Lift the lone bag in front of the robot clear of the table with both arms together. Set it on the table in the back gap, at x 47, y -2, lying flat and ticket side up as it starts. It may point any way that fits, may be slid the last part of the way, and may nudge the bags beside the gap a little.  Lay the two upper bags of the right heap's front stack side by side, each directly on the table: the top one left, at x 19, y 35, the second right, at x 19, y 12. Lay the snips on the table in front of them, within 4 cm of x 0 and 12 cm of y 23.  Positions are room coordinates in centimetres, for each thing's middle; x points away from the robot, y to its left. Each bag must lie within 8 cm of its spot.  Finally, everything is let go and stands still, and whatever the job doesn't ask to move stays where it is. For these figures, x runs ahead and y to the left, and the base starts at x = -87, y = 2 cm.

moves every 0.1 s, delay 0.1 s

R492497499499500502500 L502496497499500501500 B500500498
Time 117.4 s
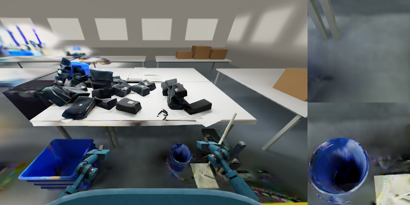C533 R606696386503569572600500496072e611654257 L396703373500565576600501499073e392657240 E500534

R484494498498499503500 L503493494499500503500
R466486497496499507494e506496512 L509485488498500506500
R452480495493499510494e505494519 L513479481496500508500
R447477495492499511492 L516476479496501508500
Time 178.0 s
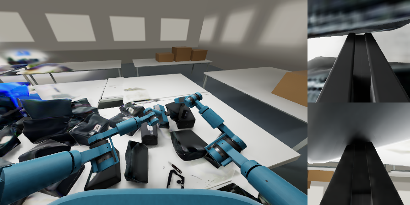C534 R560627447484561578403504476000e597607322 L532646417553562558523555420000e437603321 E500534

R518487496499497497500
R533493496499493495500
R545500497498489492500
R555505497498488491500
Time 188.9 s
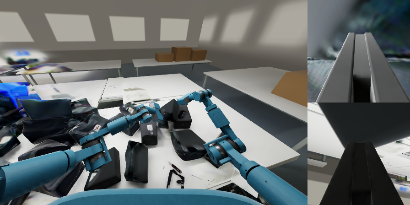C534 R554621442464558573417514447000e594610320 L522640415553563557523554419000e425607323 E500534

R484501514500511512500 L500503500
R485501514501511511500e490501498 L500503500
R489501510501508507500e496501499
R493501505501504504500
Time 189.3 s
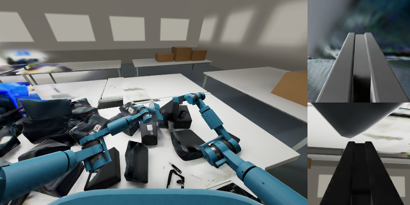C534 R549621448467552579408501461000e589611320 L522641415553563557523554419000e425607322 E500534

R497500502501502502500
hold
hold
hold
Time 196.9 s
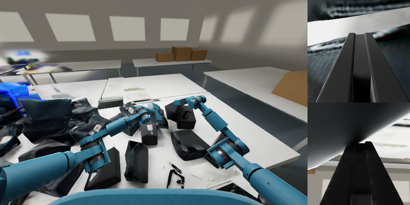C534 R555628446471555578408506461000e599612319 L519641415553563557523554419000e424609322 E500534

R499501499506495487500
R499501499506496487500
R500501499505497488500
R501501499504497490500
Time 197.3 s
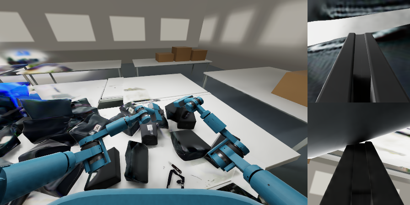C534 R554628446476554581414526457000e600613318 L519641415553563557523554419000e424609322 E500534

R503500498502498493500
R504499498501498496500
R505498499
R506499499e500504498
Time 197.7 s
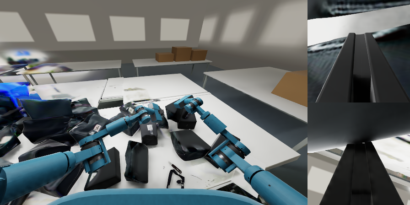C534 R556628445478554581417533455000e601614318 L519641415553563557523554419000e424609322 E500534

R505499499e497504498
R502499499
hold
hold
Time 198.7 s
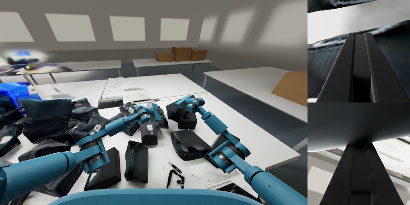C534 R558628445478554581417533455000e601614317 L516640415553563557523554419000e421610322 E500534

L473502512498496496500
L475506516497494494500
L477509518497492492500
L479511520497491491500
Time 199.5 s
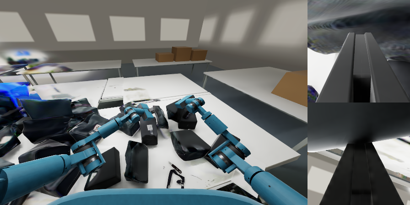C534 R558628445478554581417533455000e601614317 L499648428553556563546543423000e414615320 E500534

L498516505e496496503
L498516504
L500511502
L501507500
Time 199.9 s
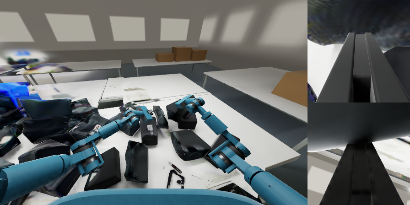C534 R558628445478554581417533455000e601614317 L498654430553556564548542423000e413615320 E500534

L501503500
hold
hold
hold
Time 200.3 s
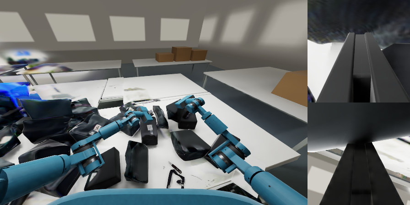C534 R558628445478554581417533455000e601615317 L498655430553556564548542423000e414615320 E500534

L501500501
L504500501
L507500501
L510500502
L512499503
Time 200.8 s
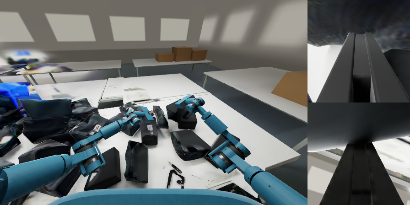C534 R558628445478554581417533455000e601615317 L501655430553556563548542423000e416614320 E500534

L513499503e509489505
L513499502e509488505
L512499503
L512500502
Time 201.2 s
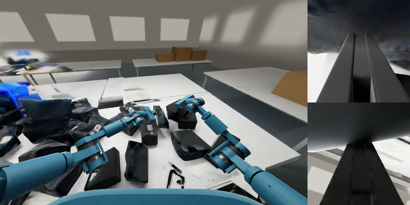C534 R558628445478554581417533455000e601615317 L506655431553556564548542423000e421610322 E500534

L512499502
L508499502
L506499501
L502500500
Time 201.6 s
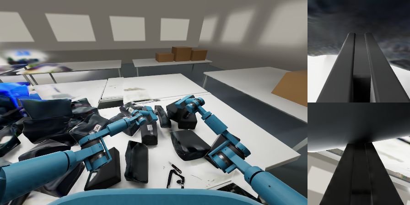C534 R558628445478554581417533455000e601615317 L510655432553556563548542423000e425608322 E500534

hold
hold
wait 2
L501500501
L501500501
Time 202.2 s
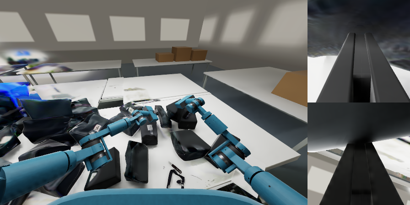C534 R558628445478554581417533455000e601615317 L510655432553556564548542423000e425608322 E500534

L503499501502499500500
L505499501503498499500
L507501500502498498500
L506501501502499499500e504500499
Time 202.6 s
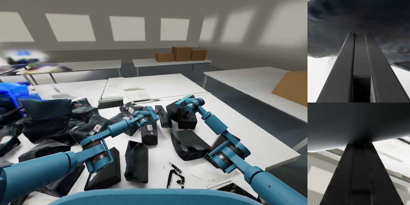C534 R558628445478554581417533455000e601615317 L512654433552553567550544426000e427609321 E500534

L506501502502499499500e503498500
L505501502502499499500
L503500501
L503500500501499500500
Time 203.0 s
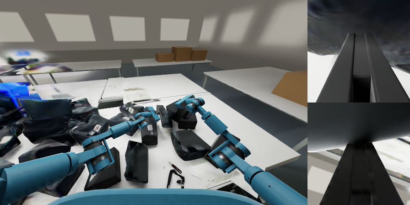C534 R558628445478554581417533455000e601615317 L514654433552551569552545427000e429609320 E500534

hold
hold
hold
hold
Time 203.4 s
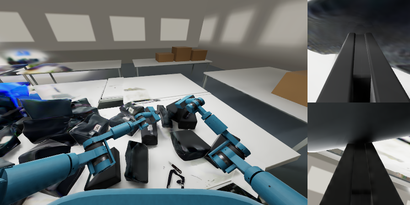C534 R558628445478554581417533455000e601615317 L514654433551550569553546428000e429609320 E500534

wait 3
R499500500
R497499501
R496498501
R495498500
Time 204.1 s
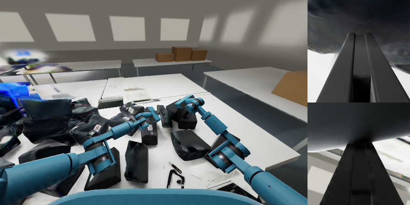C534 R557628445478554581417533455000e600614317 L514655433551551569552546428000e430609320 E500534

R495499500
R496499501
R497499501
hold
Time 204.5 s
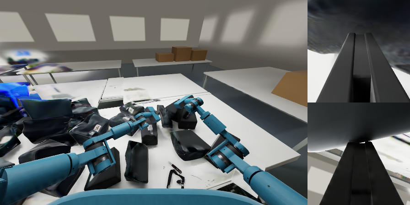C534 R555628445478554581417533455000e599614318 L514655433551551569552546428000e430609320 E500534

hold
hold
hold
R500496499
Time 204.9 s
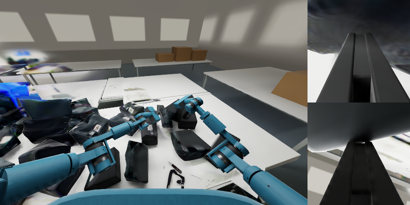C534 R555628445478554581417533455000e599614318 L514655433551551569552546428000e430609320 E500534

R500491499
R505487499500498498500
R511485498499496495500
R526489500499491490500
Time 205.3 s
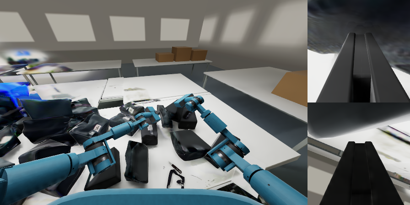C534 R557624444477556580420535452000e602611319 L514655433551551569552546428000e430609320 E500534

R536493501499487486500
R542496502500486485500
R542496503502486485500e523490502
R542498503503487485500e520494500
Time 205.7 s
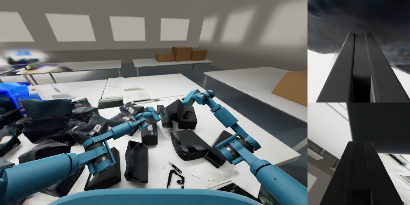C534 R573622445474561575442552437000e613606321 L514655433551551569552546428000e430609320 E500534

R539499502503487486500
R539500503505487486500
R539502505507488486500
R538506506509488486500
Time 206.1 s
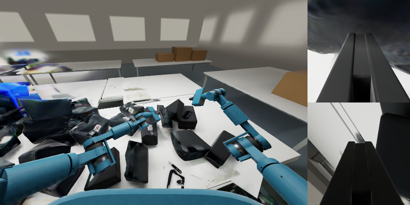C534 R588622446472561574469567433000e622604320 L514655433551551569552546428000e430609320 E500534

R537507506510487487500
R536510506511487489500e515509490
R535512507513488490500e512511490
R531513507513489493500
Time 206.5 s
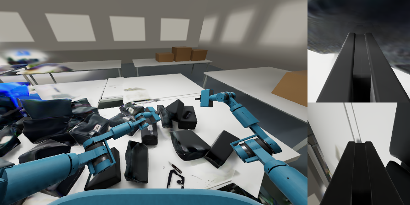C534 R603625449467553578497582443000e630605317 L514655433551551569552546428000e430609320 E500534

R531513506512490495500
R523509505509494497500
R515505503506496499500
R506502501502498500500
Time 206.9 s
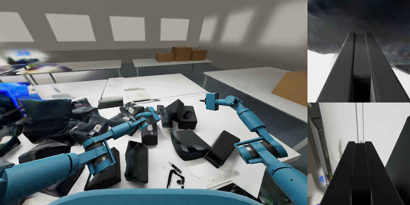C534 R613630451461544581508589456000e633607315 L514655433551551569552546428000e430609320 E500534

R502500501
hold
hold
hold
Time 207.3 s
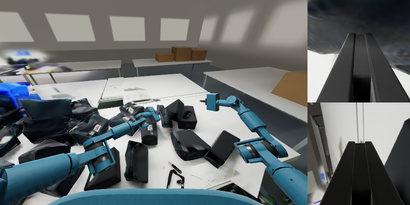C534 R614630451461543581507589455000e633607315 L514655433551551569552546428000e430610320 E500534

hold
R500503500e500504499 Le498503501
R500506500e500507499 Le497505501
R500507500e501509499 Le496508502
R500508500e501509499 Le497508501
R500507500e501509499 Le496508502
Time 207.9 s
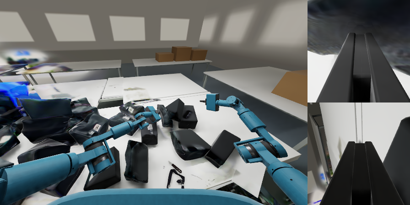C534 R613631451461544581507589455000e633608315 L515653433552550569553545428000e429610320 E500534

R500508500e500509499 Le496508502
R500508500e501509499 L500498500e496507502
R500509500e500509499 Le496507502
R500508500e501509499 L500497499e496507502
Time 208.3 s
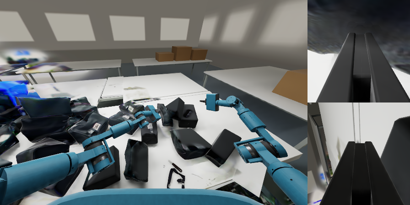C534 R610630450460544581507589455000e630607313 L511650431551550570553545428000e425609318 E500534

R500508500e500509499 L500498500e496507502
R500507500e501509499 L500497500e496506502
R500508500e500509499 L499498500e496507502
R499508499e501509499 L500497499e496507502
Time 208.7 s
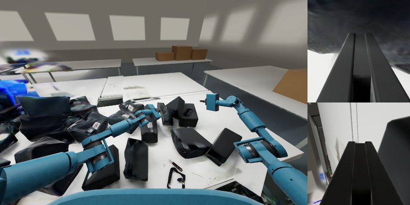C534 R611629451460543581508589456000e632607315 L513647432551550570553545429000e427608319 E500534

R499508500e502511500 L501498500e496508503
R500509500e501510500 L500499500e497507502
R500507500e501509500 L500497500e496507502
R501507500e502511500 L500497500e496508503
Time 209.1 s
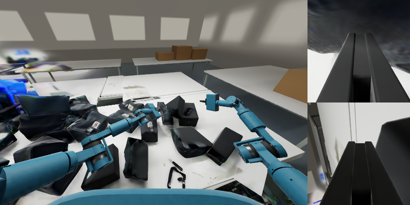C534 R611630451460543581507589456000e632607315 L513644432551550570554545429000e426608320 E500534

R501509500e500510500 Le497508502
R500508500e500509500 L500497500e497506502
R499507500e502510500 L501496500e496507504
R499508500e501510500 Le497506503
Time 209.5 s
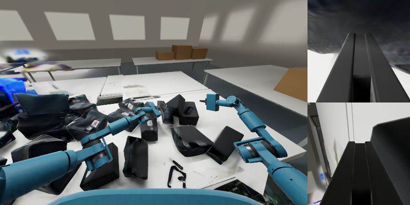C534 R610631447461544581507589455000e630608311 L512642430552550569553545428000e423607319 E500534

R500508500e501508500 L500497499e497506502
R500508500e501510500 L500497499e496507503
R500509500e500510500 Le497506503
R500507500e501509500 L500497500e498505503
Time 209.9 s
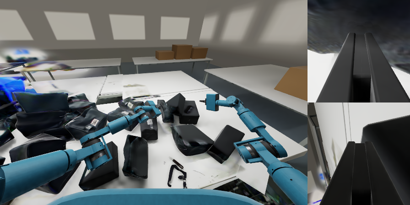C533 R613627453460543581508589456000e634605317 L514636434551550570553545429000e427603323 E500534

R500507500e502510500 L500497500e497507503
R500508500e501510500 Le497507502
R500508500e500509500 L500498500e497505502
R500508500e501510500 L500497500e497506503
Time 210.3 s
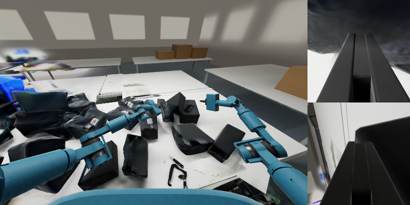C534 R613628452461543581507589456000e633605316 L514634434552550569553545428000e425603325 E500534

R500508500e501509500 L500498500e498506502
R500507500e501508500 L500497499e498504502
R500508500e501510500 L500497500e497505503
R500509500e501510500 Le498505503
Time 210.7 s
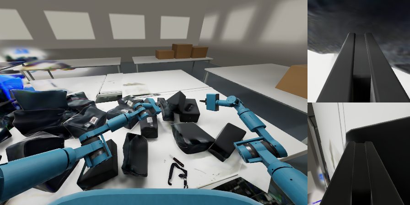C534 R609629450461543581507589456000e629606314 L511632432552550569552545428000e420603324 E500534

R500508500e501509500 L500497500e498505503
R500508500e502511500 L500497499e497506503
R500508500e501510500 Le498506502
R500507500e501508500 L500498500e498504502
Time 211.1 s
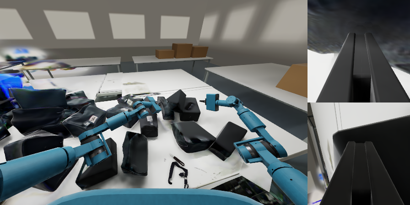C534 R611632450460543581507589456000e631609313 L512631431551550570553545428000e422605323 E500534

R500508500e501510500 L500497500e498505503
R500508500e500510500 L500497500e498505503
R500507500e501509500 L500497500e498504503
R500506500e502508500 L500497500e498504503
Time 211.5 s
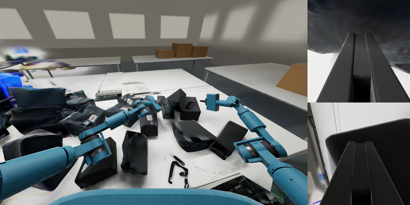C534 R614630449461543581507589456000e634607312 L515626431552550569553545428000e425601323 E500534

R500505500e500506500 L500498500e499503501
R500502500e500503500 L500497500e499500501
R500503500e500503500 L500497500e499500501
R500503500e501504500 L500497500e499501501
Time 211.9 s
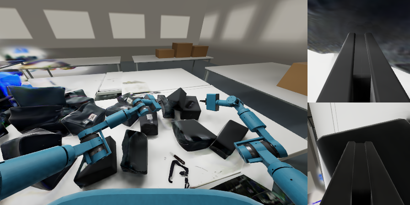C534 R612627450460543581507589456000e633605314 L513623431551550570553545428000e423598323 E500534

R500503500e501504500 Le499502501
R500503500e501505500 Le498503502
R500502500e502506500 Le498504502
R500502500e502506500 Le498504502
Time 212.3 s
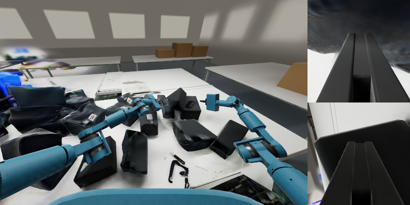C534 R612628450460543581507589456000e633605314 L513622431551550570553545428000e423598324 E500534

R500504500e501505500 Le499504501
R500503500e500502500 Le499502500
R500503500e500503500 Le499501501
R500503500e500504500 Le498502501
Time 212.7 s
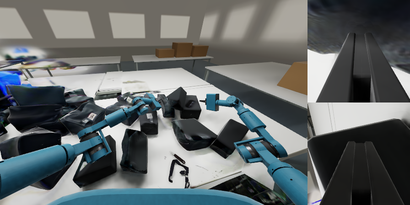C534 R610629448460543581507589456000e630606312 L511622430551550570553545428000e421598323 E500534

R500503500e501504500 Le499502501
R499503500e501505500 Le499503501
R500503500e501506500 Le498504502
R500503500e502506500 Le498504502
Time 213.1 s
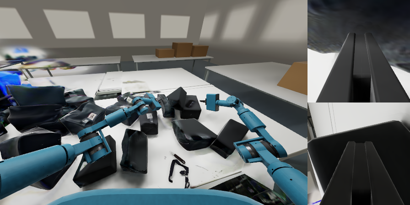C534 R610630448460543581507589456000e630607312 L511621430551550569553545428000e421599323 E500534

R500503500e501504500 Le499504501
R500502500e500503500 Le499502500
R500503500e500503500 Le499501501
Re501503500 Le499501501
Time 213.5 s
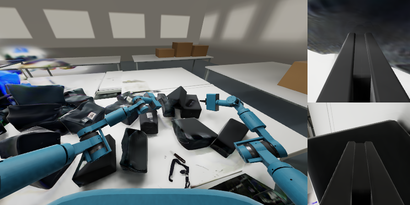C534 R610629448461543581507589456000e630606312 L511620430551550570553545428000e421598324 E500534

Re501502500 Le499501501
Re501502500 Le499502501
Re501502500 Le499502501
Re501502500 Le499502501
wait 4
R498500502
R497500504
R494500508
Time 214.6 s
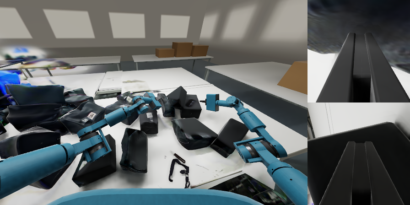C534 R610630449461544581507589455000e629606313 L511620430551550570553545428000e421598324 E500534

R491500511
R489499509501500500500
R489499506
R490500504
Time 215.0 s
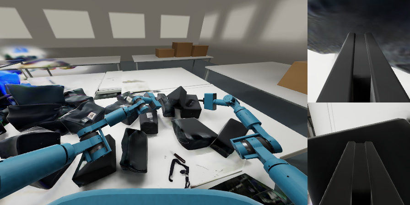C534 R606630453461543581507590456000e626603316 L511620430551550570553545428000e421598324 E500534

R491500502
R490500502
R490500502
R489500501
